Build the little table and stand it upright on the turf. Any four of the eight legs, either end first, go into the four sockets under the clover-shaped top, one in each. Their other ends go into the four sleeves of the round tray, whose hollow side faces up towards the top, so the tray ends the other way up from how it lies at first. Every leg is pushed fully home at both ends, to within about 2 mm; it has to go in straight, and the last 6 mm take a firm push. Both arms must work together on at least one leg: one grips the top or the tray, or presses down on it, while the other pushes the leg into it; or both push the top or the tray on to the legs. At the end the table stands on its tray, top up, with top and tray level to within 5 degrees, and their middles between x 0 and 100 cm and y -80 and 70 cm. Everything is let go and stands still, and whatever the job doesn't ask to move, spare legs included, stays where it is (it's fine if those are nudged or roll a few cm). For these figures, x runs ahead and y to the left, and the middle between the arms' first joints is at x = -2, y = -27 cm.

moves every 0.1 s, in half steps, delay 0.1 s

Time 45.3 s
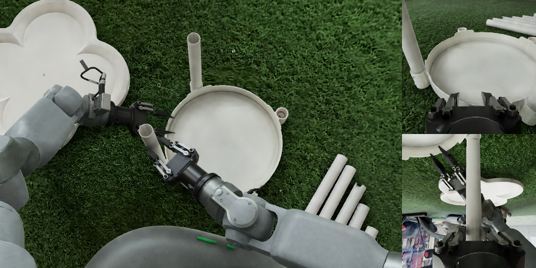C573 R467751323432537563433502426028e595688242 L479802348583556503504500400041e412692286

R509484495504502505490
R503490497504500505490
R498494501
R496494501
R496492499
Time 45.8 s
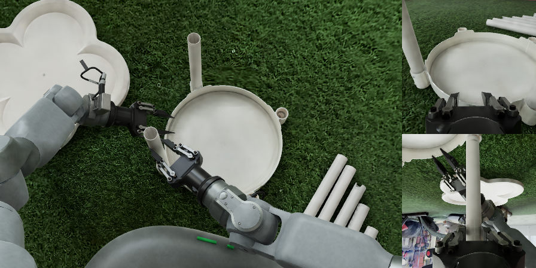C573 R469751322432535564432502427028e596687240 L479802348583556503504500400041e412692286

R496492499
R496492499
R496494501
R498494501
R498496501
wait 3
R499500498
R499500496
R499502496
R501502497
R501504497
R502506499
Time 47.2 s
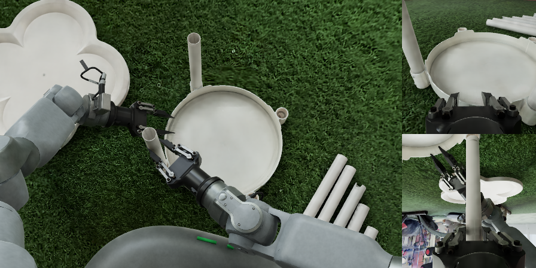C573 R468751322431534564432502427028e596687240 L479802348583556503504500400041e412692286

R502508499
R502508499
R499506498
R499506498
R500508500
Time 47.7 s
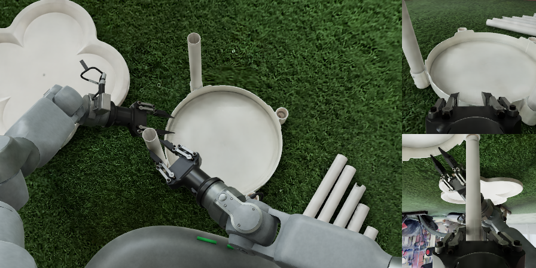C573 R468751322431534564432501427028e596688240 L479802348583556503504500400041e412692286

R502510499
R502510499
R504508499
R503508497
R503508497
R503508497
R503508497
R503508497
R502506499
R502506499
R502506499
R502506499
R502506499
R502506499
R502504499
R502504499
R502506499
R502506499
R503502497
R505498496
R505500496
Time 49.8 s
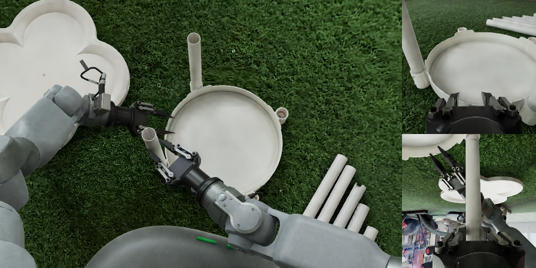C573 R468751322431534564432502427028e596688240 L479802348583556503504500400041e412692286

R503500497
R503500497
R505500496
R504502499
hold
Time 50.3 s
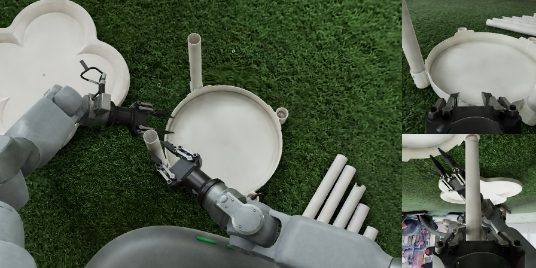C573 R468751321431534564432501426028e596688240 L479802348583556503504500400041e412692286

R501504502
R499506503
R499506503
R499508503
R501508502
R502508499
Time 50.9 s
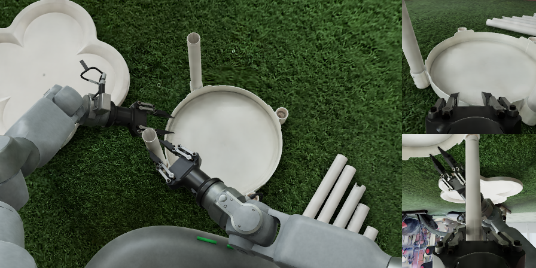C573 R468752322431533564432501426028e596688240 L479802348583556503504500400041e412692286

R504508499
R504508499
R504508499
R504508499
R504508499
R504508499
R504508499
R504508499
R504508499
R504508499
R504508499
R502498499
R502490499
R502488499
R501486502
R499488504
R499488504
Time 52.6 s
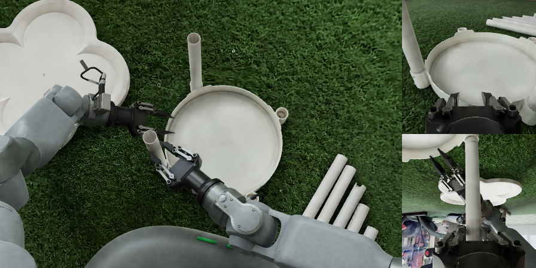C573 R468752321431535564432501426028e596687240 L479802348583556503504500400041e412692286

R499488504
R497488505
R497488505
R498490507
R497490505
R499492503
R499494503
R499498503
hold
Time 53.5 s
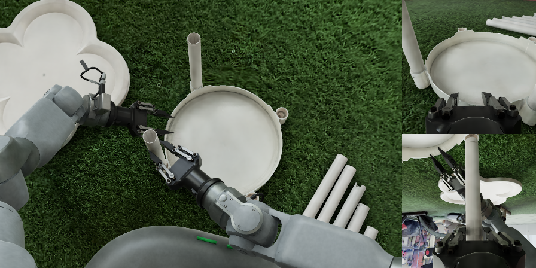C573 R468751321431535564432501426028e597687240 L479802348583556503504500400041e412692286

hold
hold
R502500499499500498490
R504500499496500495490
hold
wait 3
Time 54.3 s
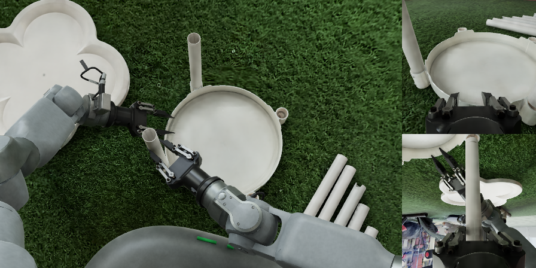C573 R469750321432537564432502427028e597687241 L479802348583556503504500400041e412692286

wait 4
R499502498
R499504498
R499506498
R499506498
R499506498
R497506499
R497506499
R497506497
R497506497
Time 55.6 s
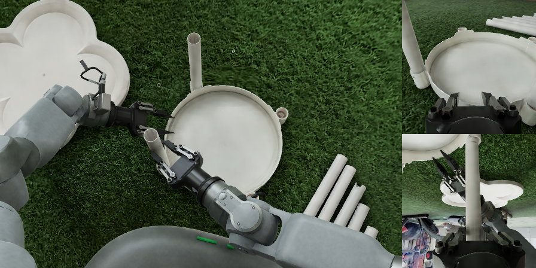C573 R469752321433537564432502427028e597687240 L479802348583556503504500400041e412692286

R497508497
R497510497
R499510496
R498508494
R500508494
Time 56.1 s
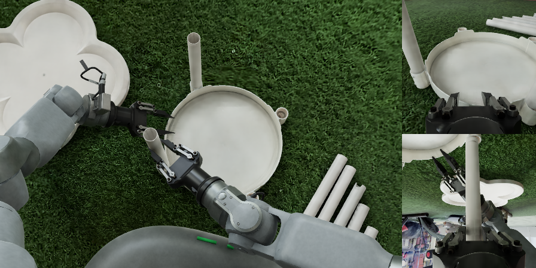C573 R469752322432536564432502427028e596687241 L479802348583556503504500400041e412692286

R500508494
R498508494
R498508494
R501508496
R501506496
R501506496
R501506496
R499506496
R499506496
R501506496
R501506496
R501506496
R501506496
R501506496
R500504494
R500502494
R498502492
R497502490
R497502490
R496502493
R498502494
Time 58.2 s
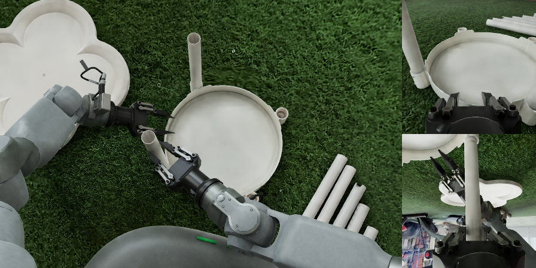C573 R468753320432537563432502426028e596687240 L479802348583556503504500400041e412692286

R500490506
R499488509
R498488507
R500488506
R500490506
R500492506
R499492504
R499494504
R499496504
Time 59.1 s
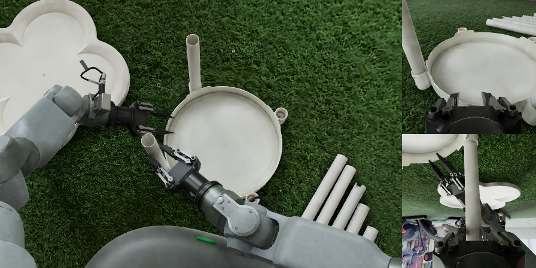C573 R468753319432538563432502426028e596688240 L479802348583556503504500400041e412692286

hold
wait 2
R503502503499500503490 L498504494
R506504504497500503490 L496508489
R506508504 L491514490
R505512503 L488516495
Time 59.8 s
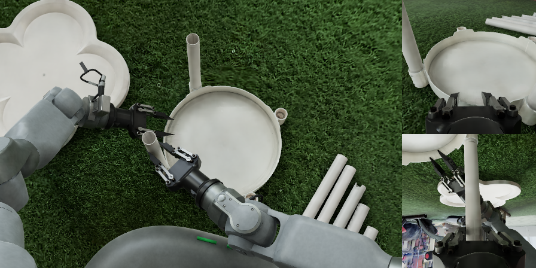C573 R468753320432537563432500427028e596688240 L479803346583556503503499400041e412693286

R504514501 L488512502
R506518498 L488510502
R504518494 L487508500
R506520492 L487508500
R506522492 L487508500
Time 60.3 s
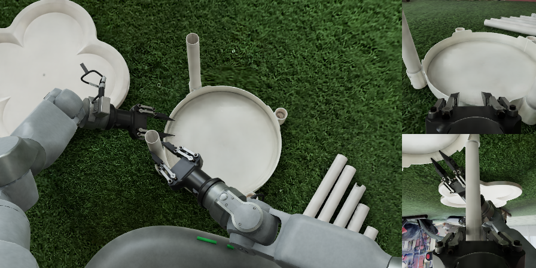C573 R469754321432536563432500427028e596688240 L480804346584555502503500400041e415694287

R506524492 L487508500
R507528489 L487508500
R509530489 L487508500
R509534489 L487508500
R509536489 L487508500
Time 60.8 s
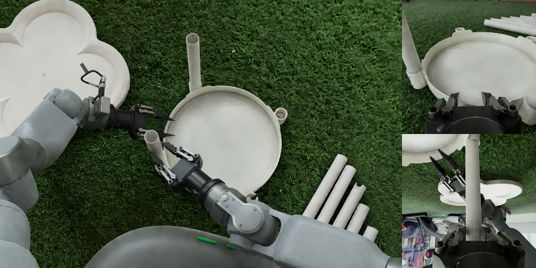C573 R468755321431534564432500426028e595689240 L480804346584555502503500400041e415694286

R506524494494500496490 L494500500
R501508497494500496490 L498492501
R503508497 L499492498e474500483
R503510495 L501496497e490504489
R503510495 L504498501
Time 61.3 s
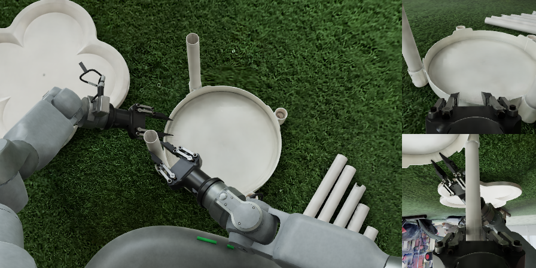C573 R468755321431536563432499426028e595688240 L479803346582557502503500400041e411693285

R504510494
R504512494
R503512495
R503510495
R503510495
R503508495
R503508495
R503508495
R501506496
R501506496
R503506497
R503506497
R501506496
R501506496
R501506497
R501506497
R504510492 L496506499
R507514489 L492512501
R506518487 L487516500
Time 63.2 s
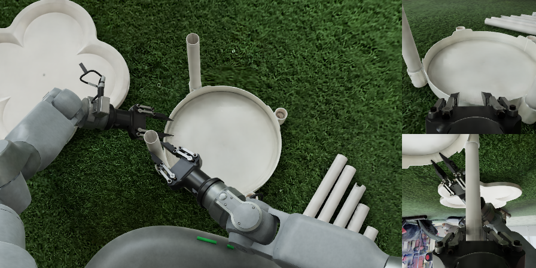C573 R468756321431536563432499426028e595689240 L479804346583556502503500400041e413694285

R506522485 L483518499
R509524489 L482516497
R511526490 L482516497
R511526490 L482516497497496505500
R511528488 L482514497497496505500
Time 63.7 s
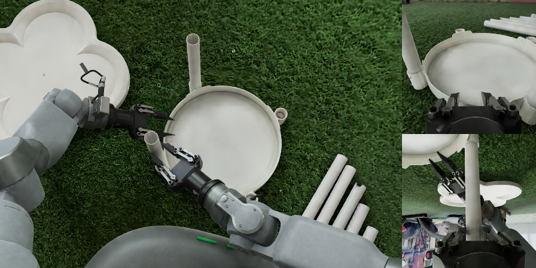C573 R468756321431534563432499426028e595689240 L480804346584554502502501400041e417694286

R509526489 L482514497
R508526491 L482514495
R504516494 L491504497
R501506496 L499492496
L499494496
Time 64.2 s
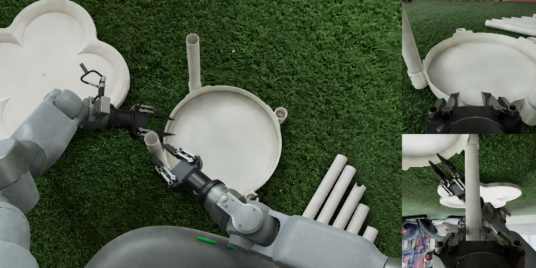C573 R469757321431536563432499427028e595689240 L479804347583555503504500400041e415694285

L502498493
L504504494
L500504494
L500504494
L501504496
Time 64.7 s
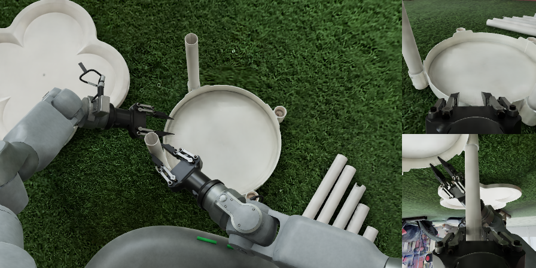C573 R469757321432537563432499427028e595689240 L479803347583556503504500400041e411693284

L497504497
hold
hold
hold
hold
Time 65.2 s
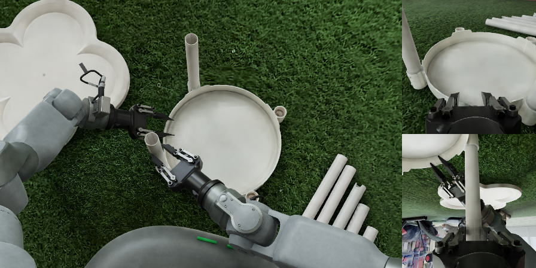C573 R469757321432537563432499427028e595689240 L479803346583556503504499400041e411693284

R500502500500500500529
R500502500500500500529
R500500500502500499525
R494484508503500503508
R494486508
R496488506
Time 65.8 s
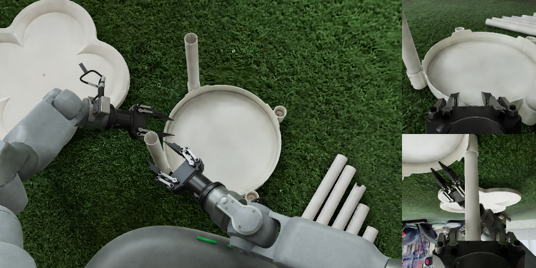C573 R469759320432538563432500427055e595689239 L479803346583556503504499400041e411693284

R497492503
R499496503
R515494487
R531494473
R567496453490508508500
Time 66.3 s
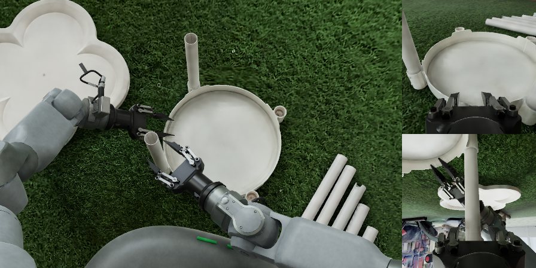C573 R470757319431537563432499426055e597688237 L479803346583556503504499400041e411693284

R592498439480514515500
R616502435463526529500
R629500445450536539500
R635502450445538543500
R636500452447538543500
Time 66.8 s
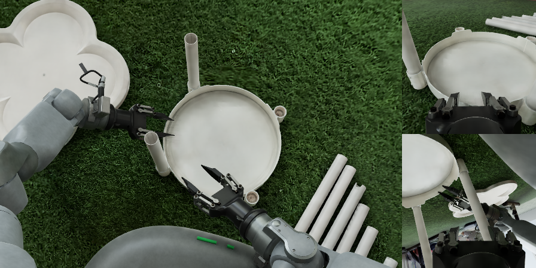C573 R494756305435540565424461447055e612679219 L479803346583556503504499400041e411693284

R636506454445544545500e546442395
R634510454445548550500e534444398
R627518459448550553486
R622522467452552551486
R608536469452554553490
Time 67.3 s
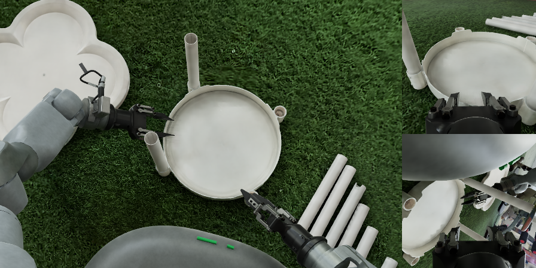C573 R525758294442543569446416507048e621667197 L479803346583556503504499400041e411693284

R600540472455556555500
R587542476458558553500
R580542480460562551500
R565542485464564552500
R555538488468566550500e482520464
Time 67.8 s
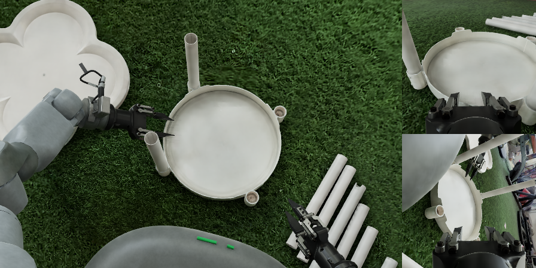C573 R547768288460547579510417555042e621664188 L479803346583556503504499400041e411693284

R543538490469570548500e474532464
R535532499473574547500
R521528506476578543500
R512530505478578541500
R502526508480578542500
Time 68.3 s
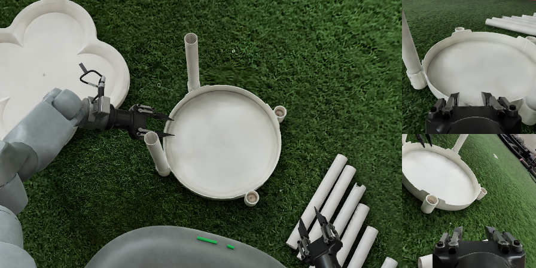C573 R559778286494559581575449543042e614673181 L479803346583556503504499400041e411693284

R508526510479580540500
R508526512478580541500e417578472
R506526513479580540500e405582474
R513524513481578540500
R511524515483574537500
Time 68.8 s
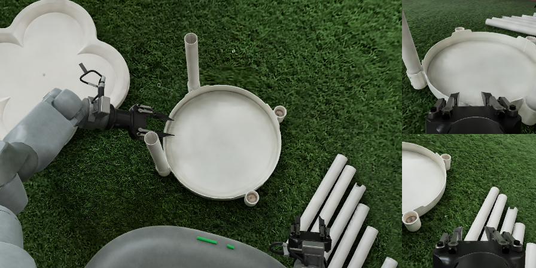C573 R562787286521578559598485484042e597691176 L479803346583556503504499400041e411693284

R514530510484562528500
R509534510487550525500
R506534504492528513500
R506530506499510503500
R499520498
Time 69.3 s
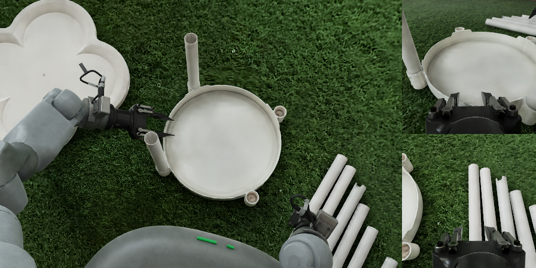C573 R565794288525588539584500446042e581702178 L479803346583556503504499400041e411693284

R499510496
hold
hold
R498520501
R498538501
R501548496
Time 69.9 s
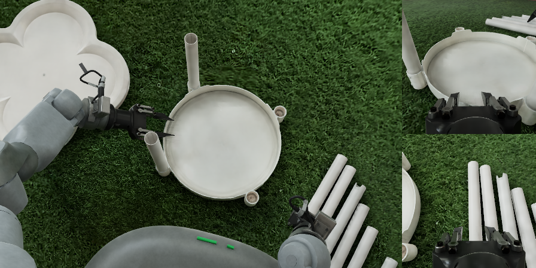C573 R565798288525588540584500446042e580703179 L479803346583556503504499400041e411693284

R499548496
R499542498
R497536499
R494530502
R492528502
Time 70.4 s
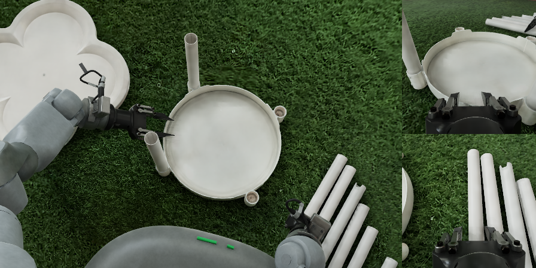C573 R565808288526588539584500446042e578705182 L479803346583556503504499400041e411693284

R492516501498500501460
R497506499498500501460
R498500501500500500470
R500500500500500500473
R499502498500498500473
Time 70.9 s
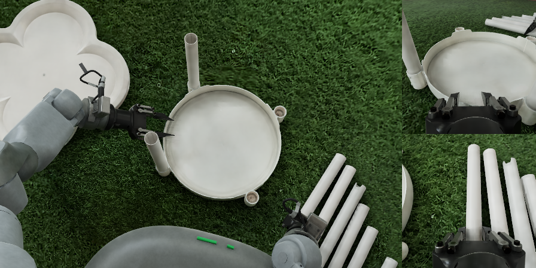C573 R564811288525589539584500446028e577706183 L479803346583556503504499400041e411693284

R499502498500498500473
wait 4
R500478500502500499490
R500454500504500499490
R502414506508490491490
R506388511512480486490
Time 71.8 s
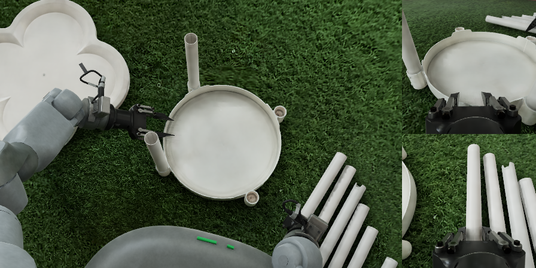C573 R564805288526588541585499447028e580703181 L479803346583556503504499400041e411693284

R509398520514450472490
R512422525512424460490e594438492
R520438523511414456490e607422505
R522440522511416456490
R526440521512416454490
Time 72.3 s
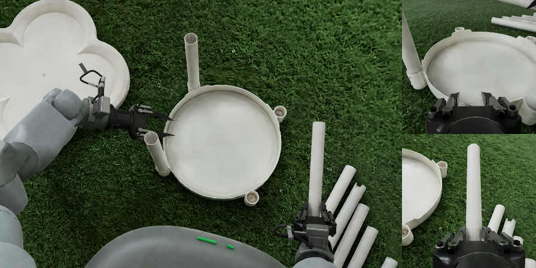C573 R566783295520574565597476498028e599690179 L479803346583556503504499400041e411693284

R523442518510416455490
R523444518510416453490
R523442520512418452490
R521444520511420450490
R520446523511422448490
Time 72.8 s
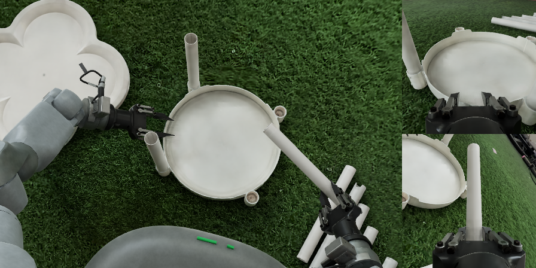C573 R569768302492562578555438556028e619667185 L479803346583556503504499400041e411693284

R516446529511424444490
R514448531511426442490
R505450534512428441490
R502448539516430440490e508482510
R491452549520432439490e502502518
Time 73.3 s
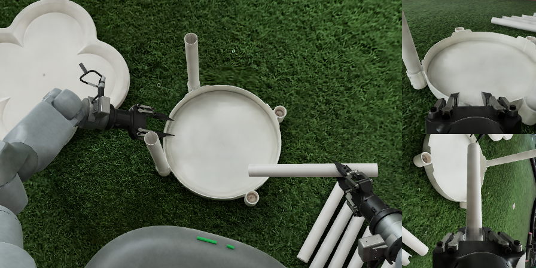C573 R571755309472565571473424559028e626653190 L479803346583556503504499400041e411693284

R485450564524434439490
R468454582533436441490
R459464589538438441490
R441478597542440447490
R433480610548440449490
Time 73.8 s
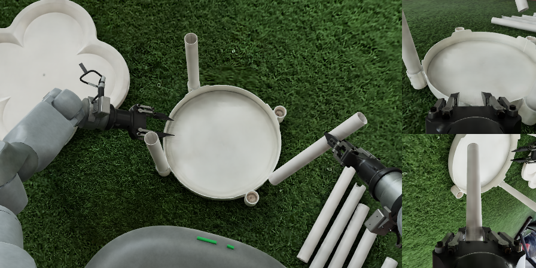C573 R566745327468563570414450505028e625658200 L479803346583556503504499400041e411693284

R430490609548444453490
R432496606545450456490
R444502587535462465490e469544573
R453506570527470474490e469536560
R471512552518480486490
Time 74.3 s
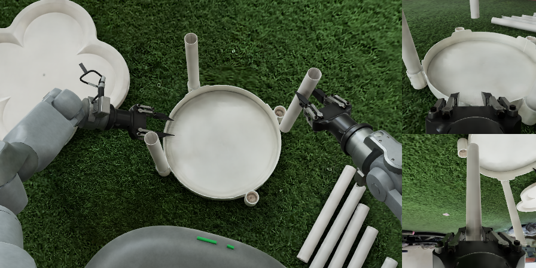C573 R551743351458550576411495454028e620668219 L479803346583556503504499400041e411693284

R479518540512488492490
R485526524505494496490
R487528513
R492514507
R494506502
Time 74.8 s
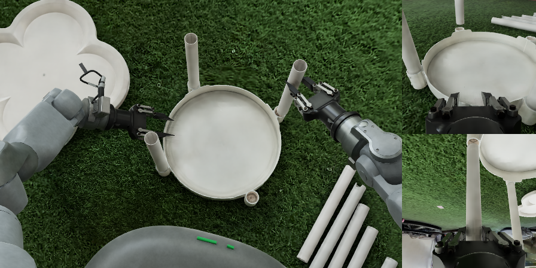C573 R547748359455547576415504447028e615673226 L479803346583556503504499400041e411693284

R496500499
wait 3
R499508503
R501516508497500505490
R502518506
R503516503
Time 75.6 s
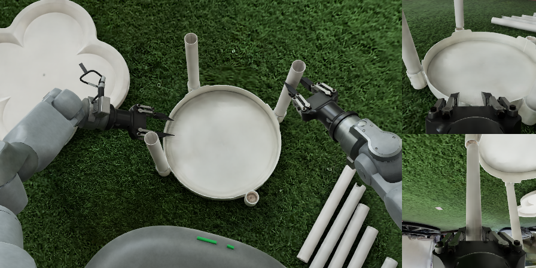C573 R547750359454547575415502447028e614674227 L479803346583556503504499400041e411693284

R501508502
hold
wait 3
R501500502
hold
R501502502
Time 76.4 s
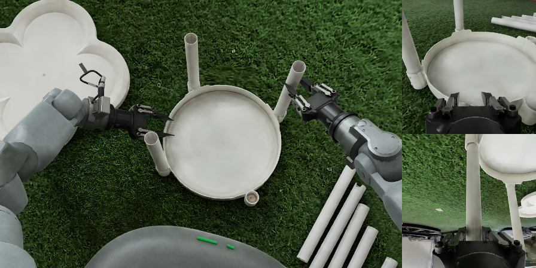C573 R547752360454547575415501447028e613675228 L479803346583556503504499400041e411693284

R500504500
R500504500
R499506498
R499506498
R499508498
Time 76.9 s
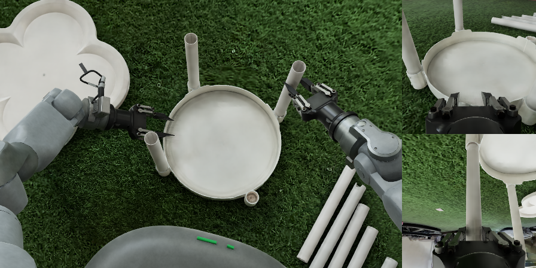C573 R547752360454547575415501447028e613675228 L479803346583556503504499400041e411693284

R500508500
R500506500
hold
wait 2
R502506499 L496508506
R501512497 L490514509
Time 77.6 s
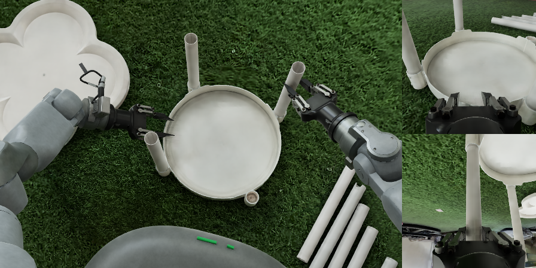C573 R547753360454547575415501447028e613675228 L479803346583556503504499400041e412694284

R501516497 L488516508
R503518497 L480518504
R505518496 L481516500
R506520494 L481516500
R508524491 L480514498
